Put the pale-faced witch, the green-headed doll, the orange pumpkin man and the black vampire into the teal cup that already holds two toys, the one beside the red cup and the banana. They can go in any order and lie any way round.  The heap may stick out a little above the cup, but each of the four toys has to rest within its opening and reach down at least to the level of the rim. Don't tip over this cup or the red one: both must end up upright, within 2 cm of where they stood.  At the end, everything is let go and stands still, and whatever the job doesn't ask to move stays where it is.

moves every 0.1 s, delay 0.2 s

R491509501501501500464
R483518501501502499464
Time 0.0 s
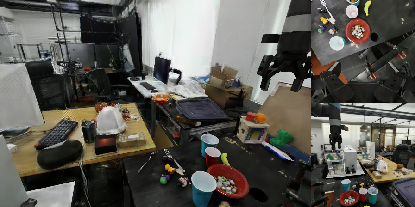C522 R596534361498600499600502497085

R467534502503505498464
R459544502504507497480
R451552503506510497500
R452553502506510497500
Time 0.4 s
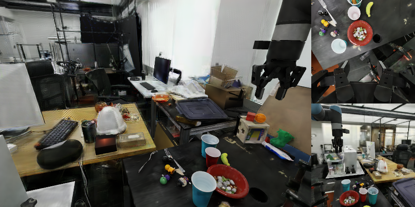C522 R591539362499600501600501495053

R451554502507512496500
R452554502507512496500
R451554502508513495500
R452554502508513496500
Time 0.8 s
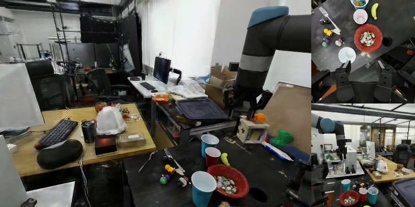C522 R570559364504599511598498480048

R451554501509514495500
R452554502509515495500
R451553502509515495500
R452553503509514496500
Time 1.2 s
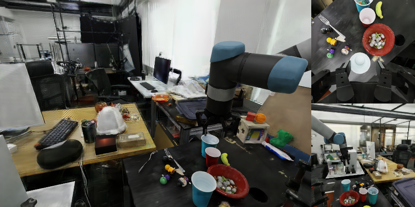C522 R552578366512597520593496463048

R451552503509513496500
R451552503508513495500
R451552503508513495500
R452553502508513496500
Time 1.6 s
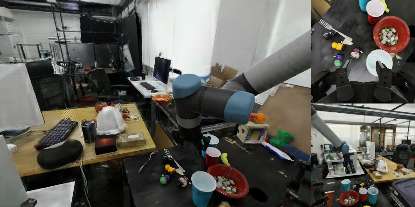C522 R534597368522593528584497446048

R452553502507511497500
R452553502506510497500
R455549502505508497500
R459545501504507497500
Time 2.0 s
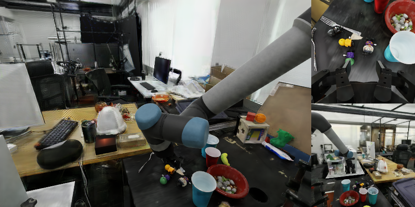C522 R518613369530590533575499434048

R471533500502503498500
R480525500
R492513499
R497507498
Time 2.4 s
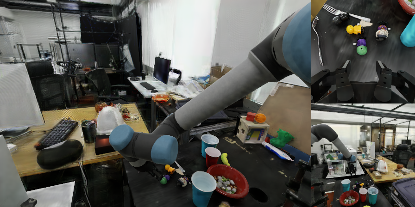C522 R503629371535587535569500428048

R501502497
R501502498
R501502498
R502502498
R502502498
R501501499
hold
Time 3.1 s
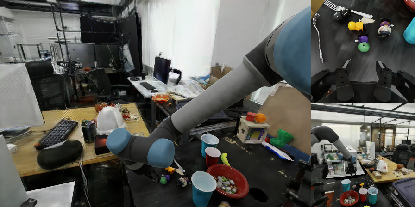C522 R500632370535587535570500428048

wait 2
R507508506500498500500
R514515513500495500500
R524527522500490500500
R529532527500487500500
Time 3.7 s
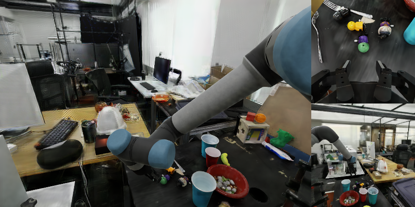C522 R502634371535587535571500429048

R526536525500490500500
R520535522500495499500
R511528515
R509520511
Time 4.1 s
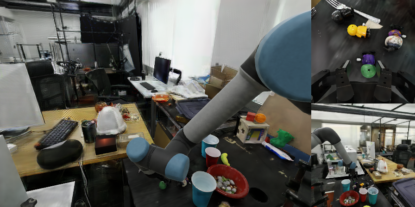C522 R510645379530587540580500439048

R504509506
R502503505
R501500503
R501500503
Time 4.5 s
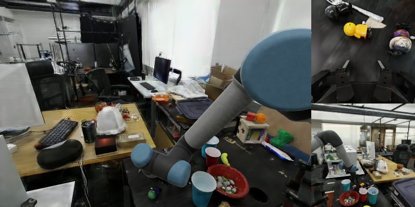C522 R513651382530587540580499440048

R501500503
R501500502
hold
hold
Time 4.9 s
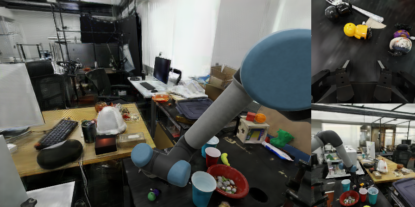C522 R513651382531587540580499440048

hold
R495489494
R490478487
R477469469
R468467456500499501500
R462473447
